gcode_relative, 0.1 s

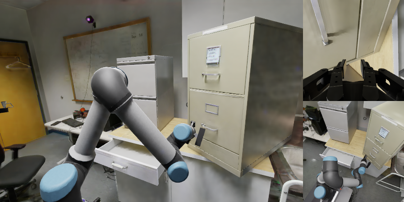R 622 -297 191, 90 12 -42, -43 18 -88, 30. Camera -202 -540 591, 82 52 -22, 52 -85 -5

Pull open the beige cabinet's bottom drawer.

G91 G1 X-6.6 Y-16.1 Z10.0 A0.0 B-0.8 C-0.2 S29.6
